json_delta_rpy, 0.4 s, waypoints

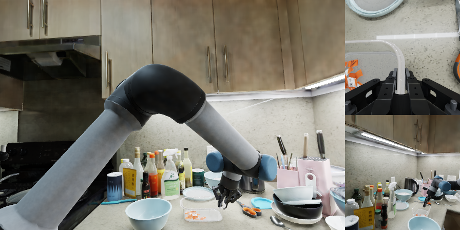R 743 -61 47, 18 35 -92, 52 -83 -22, 12. Camera -33 -301 395, 84 53 8, 54 -84 -4

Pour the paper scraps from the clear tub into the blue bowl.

{"arm": {"position": {"x": -0.6, "y": 2.7, "z": -1.9}, "rotation": {"roll": 0.1, "pitch": 0.1, "yaw": 0.9}, "grip": 0.00}}
